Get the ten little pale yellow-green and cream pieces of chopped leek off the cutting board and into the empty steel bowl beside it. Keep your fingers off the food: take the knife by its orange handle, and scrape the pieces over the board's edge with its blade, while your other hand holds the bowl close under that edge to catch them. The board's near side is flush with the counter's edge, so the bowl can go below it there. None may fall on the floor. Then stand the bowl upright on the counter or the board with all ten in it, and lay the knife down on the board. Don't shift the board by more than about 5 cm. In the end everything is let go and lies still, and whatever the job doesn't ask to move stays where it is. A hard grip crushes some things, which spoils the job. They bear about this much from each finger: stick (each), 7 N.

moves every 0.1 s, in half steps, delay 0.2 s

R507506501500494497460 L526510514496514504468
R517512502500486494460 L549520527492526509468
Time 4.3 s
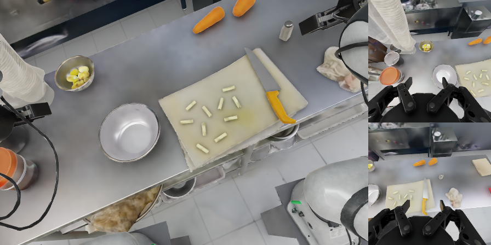C565 R560624356486587548596500528090e584584206 L388623309486586550596500527089e442585166

R524518504500480492460 L573530539489538512469
R528522505498478490473 L586536549486546514484
R523518505498482490490 L567528545489538512500
R521518507498480490500 L566528547489538512500
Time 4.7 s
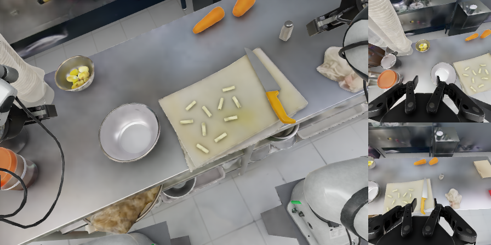C565 R561625356485587547595499532055e585584206 L392625311488586549598503519059e440584166

R521518507498478490500 L565530548488540513500
R519514507498482490500 L552522541492534511500
R520516508498480490500 L560522547490536513500
R520518508498480490500 L566522550489540514500
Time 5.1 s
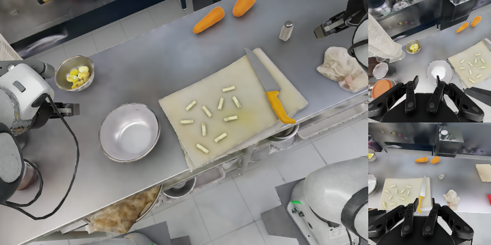C565 R565628356484588546591495541044e586584207 L403630316492589546600509499058e433580168

R519516507498482490500 L556516543489534512500
R520516508498480490500 L562518548489536512500
R523518508498480490500 L566520552488538513500
R519514507498482490500 L555516547490534513500
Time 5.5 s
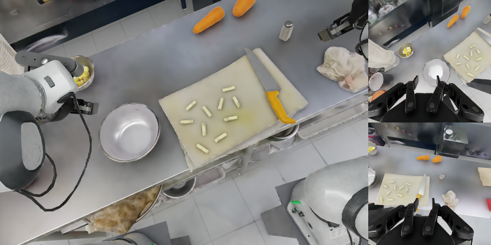C565 R568630357483588544587492549044e589583208 L413635321496591542597514480058e428575173

R520516508498480490500 L562520551488536513500
R523516508497478489500 L565522554489540514500
R519514507498482490500 L555516547490534513500
R520514508498482490500 L562520551490536513500
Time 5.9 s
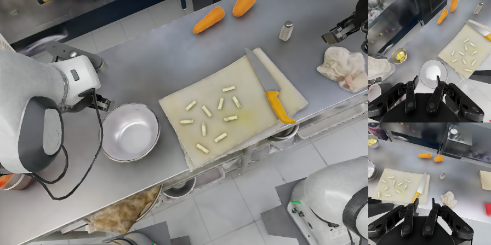C565 R571633357483589542582489556044e590582209 L422638326498592538591518463058e424570180

R523514508497480489500 L565522554489540514500
R520512508498482490500 L555518547490534513500
R524514509498480490500 L562522551489536514500
R526514511497478489500 L566524555488540516500
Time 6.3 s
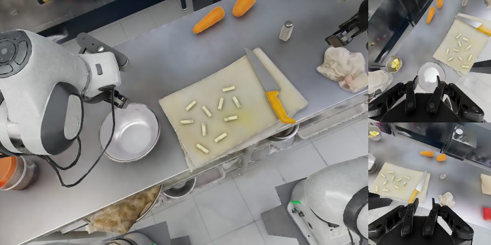C565 R574635358482590540577487563044e592582210 L431642331500594534582520447058e422565189

R521510509498482490500 L553518548492534514500
R523510511498482490500 L560522550492538514500
R526510511497480489500 L566526552490542516500
R523508511498482490500 L555520544493536513500
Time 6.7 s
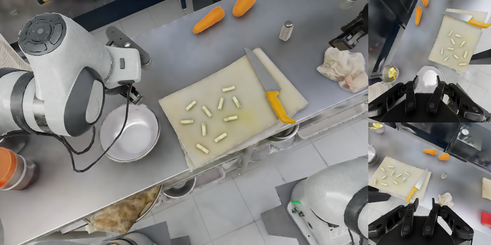C565 R576638358482591538570485569044e593581212 L441646335500596529571520433058e421561199

R526510511497480489500 L563524547492538514500
R527510512497480489500 L568526548492540514500
R524508512497482489500 L556522543493534513500
R526510511497482489500 L563524544493538513500
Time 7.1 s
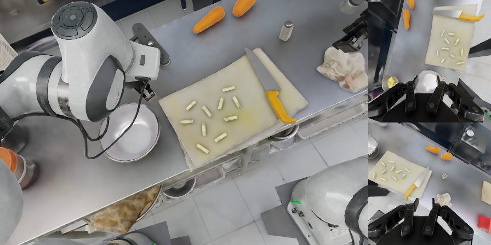C565 R579640358482591537565483574044e595581213 L448649339501597526559520422058e422558208

R529510511497480489500 L569528544493542513500
R524508509497482489500 L557522538495536511500
R526510511497480489500 L566526538495538511500
R529512511497478489500 L572530541495542511500
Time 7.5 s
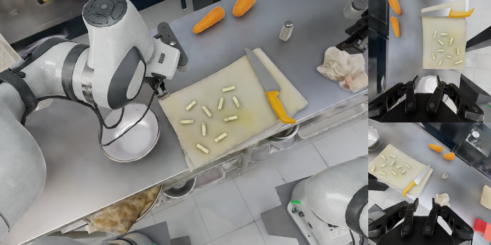C565 R582642359482592535557480580044e596580215 L459654343501598521541519411058e424556218

R524508509497482489500 L560524536496536510500
R527510509497482489500 L567528537496540510500
R529510511497480489500 L573530537495542511500
R526508511497482489500 L560524533496536510500
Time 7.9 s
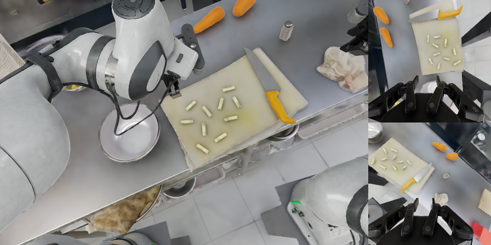C565 R585645359483593533549479585044e598579216 L468658346501598518524517405058e427556227

R529510511497480489500 L569528532496538510500
R530512509495478487500 L574532532496544510500
R527510509497482489500 L561524528497538509500
R527512509497482489500 L568528527497540509500
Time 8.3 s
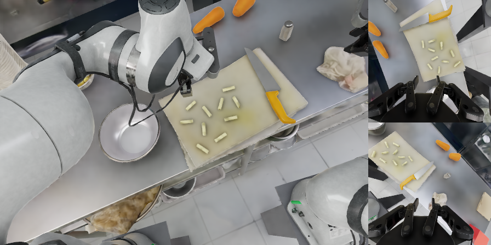C565 R588647360483593532541477588044e599578218 L478662348501599515506515401058e430557235

R530512509495480487500 L574532527497542509500
R526510508497482489500e519492524 L563526524499536507500
R527510509497480489500e520492525 L571530524499540507500
R529512511497478489500 L577534524499544507500
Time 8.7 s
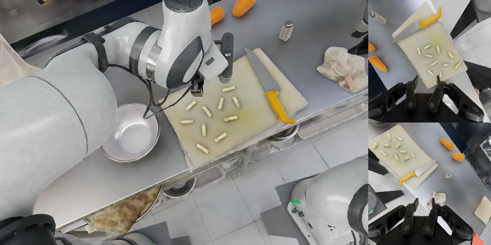C565 R591649360484594530532476592044e600577220 L488667349501599513487513402058e433558242

R526508508496482490500 L566528524499538504500
R528510508497482489500 L573530523499540504500
R531512508495480487500 L578534522499542504500
R528510508495482487500 L567528520499536504500
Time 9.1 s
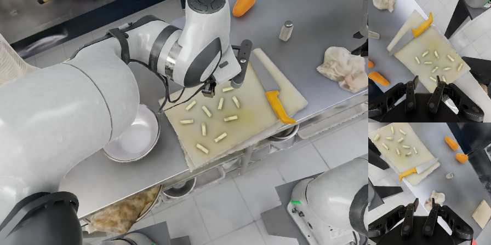C565 R593651361485595528524475594044e602577221 L497671350501599511469510405058e437561249

R528512508495480487500 L575532520499540504500
R530514509495480487500 L581534520497544506500
R527510509497482489500 L567528520500538506500
R530512509497480489500 L575532520499540504500
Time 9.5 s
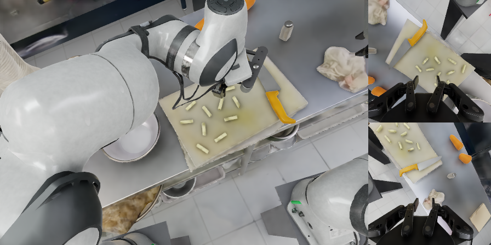C565 R596653361486595527515475596044e603576223 L507676350502600508453509412058e441563255

R531512511495480487500 L580536518497542506500
R527510509497482489500 L567528517497536506500
R529512511497482489500 L572532517497540506500
R531512511497480486500 L578534517497544506500
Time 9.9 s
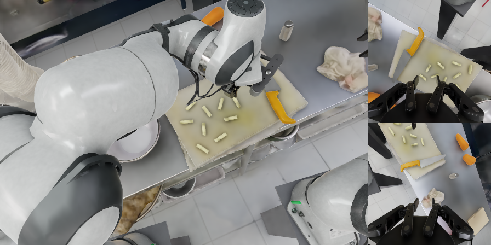C565 R599655361487596525507475597044e604576225 L516680351503600507439507421058e445567260

R529510511497482489500 L565528516497538506500
R529512511498480487500 L571532515497540506500
R531512511498478487500 L578534517496542507500
R529510511497482489500 L565528516497536506500
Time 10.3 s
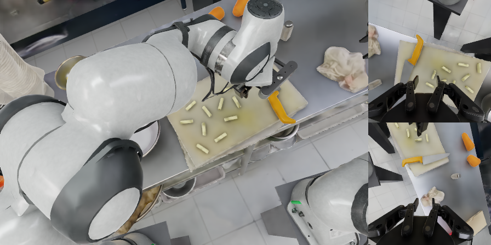C565 R602658361489597523498476597044e605575226 L526685351503600505425506434058e449572266

R529510514498482490500 L571530515497536506500
R529510514500482489500 L567530517497536506500
R527510515498484487500 L563526516497536506500
R523508514498486490500 L551520516499528504500
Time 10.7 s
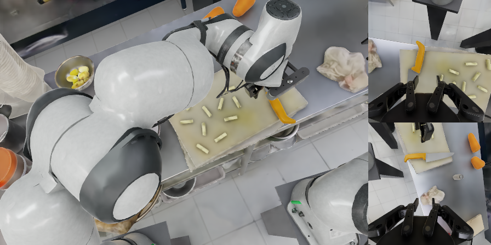C565 R605660361490597522488477597044e607575228 L537690352503600503414504450058e454578272

R520506514500488492500 L544518515499524504500
R520504514500490492500 L537514513499522504500
R519504512500490492500 L533510512499520504500
R517502514500490492500 L530508512499518504500
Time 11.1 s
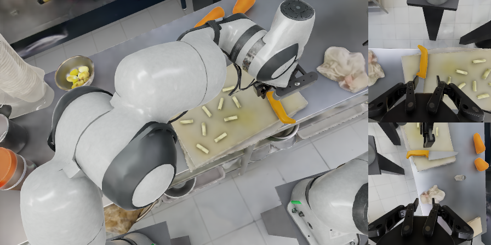C565 R607661362491597521482478596044e607574229 L544693352502600501408502461058e458584276

R516502512500492492500 L529508511500516503500
R516502515501492493500 L526508511500514503500
R516502512501492493500 L526508511502514504500
R516502512501492493500 L524508509502514504500
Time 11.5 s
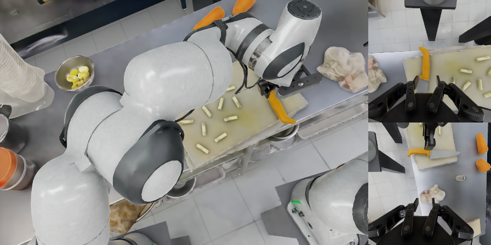C565 R608662362492598520478479595044e607574230 L547695352502600500405502468058e461587278

R516500512501494493500 L520506508502512504500
R513498512500496494500 L514504508500510503500
R510498513500496494500 L509502508500508503500
R510498513500496494500 L506500508500506503500
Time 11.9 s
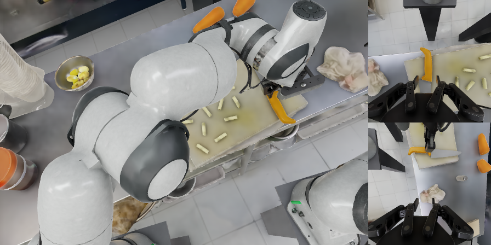C565 R609663362493598520476479595044e608574230 L550696353501600500404501472058e462589279

R510498513500496494500 L506498508500506503500
R509498511 L504498507
R507500507 L504498507
R504500504 L504500504
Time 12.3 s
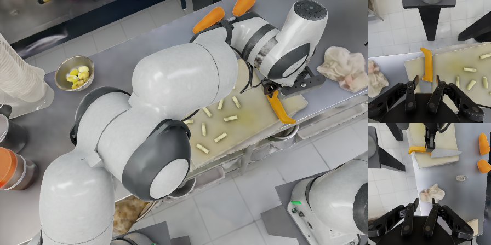C565 R610663363494598520475479594044e608574231 L550696353501600500404501473058e463590279

L503502503
hold
hold
hold
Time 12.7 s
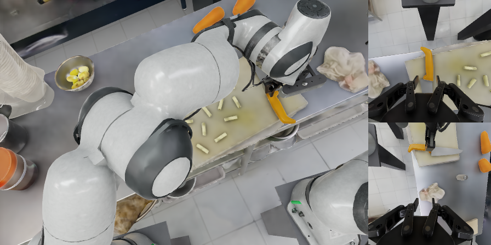C565 R611663364495598520474480594044e608573233 L551696354500600500403500475058e463591280

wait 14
L497522497
L496544499
L496546499
L501554501
L504556507
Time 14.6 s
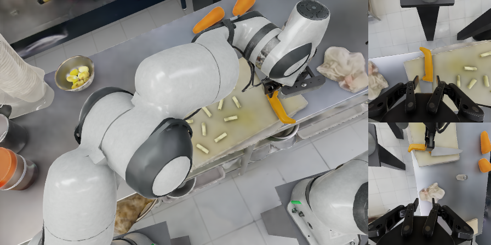C565 R611663364495598520474480594044e608573233 L550698353499600499403499475058e463592281

L506554508503500497500
L506550508
R497502497 L507538510
R498502496 L507532510
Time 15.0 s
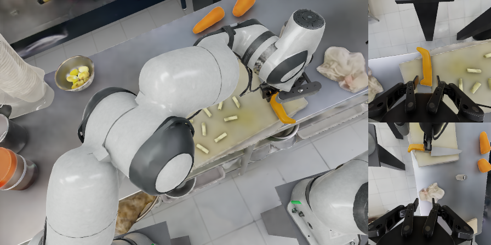C565 R611662364495598520474479594044e608573232 L550704352499600499403499476058e464594282

R500502497 L507528510
L506530511
L506532511
L506534508
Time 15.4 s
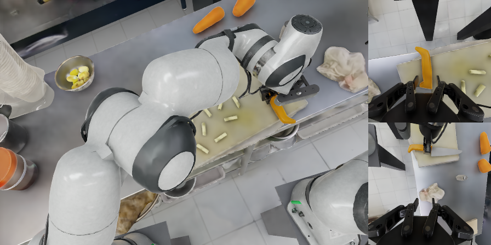C565 R610662364494598520474479594044e608573232 L550707352499600498403499476058e464595283

L506532508
L506526508
L507520510
L507514510
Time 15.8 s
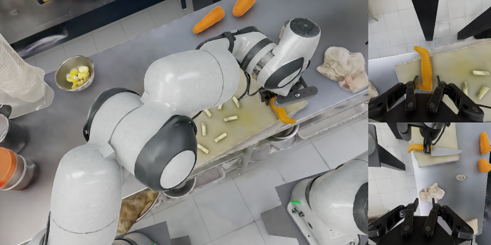C565 R610663363494598520474479594044e608573232 L550710352499600498403499477058e464596283

L507512510
L507512510
L507512510
L506512508
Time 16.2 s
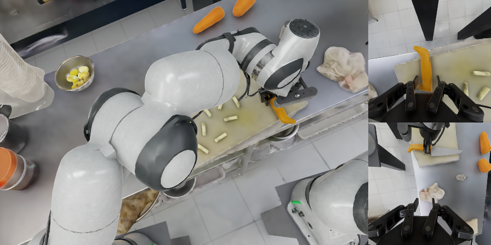C565 R611663363495598520474479594044e608573232 L550711352499600498403499477058e464596283

L504510504
L504508501
L504502498
hold
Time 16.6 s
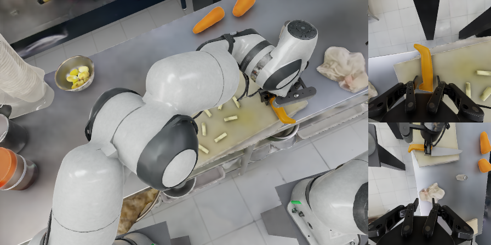C565 R611663363495598520474479594044e608573232 L550712354500600499403500476058e465597284

L501496501
L500496503
L499496504
L499496504
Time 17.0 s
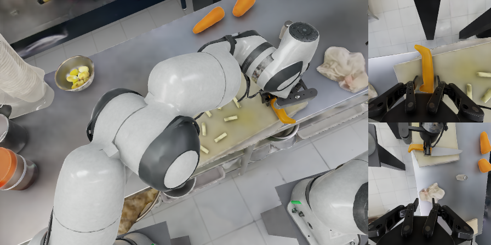C565 R611663363495598520474479594044e608573232 L551713353500600500403500476058e465597283

hold
hold
hold
hold
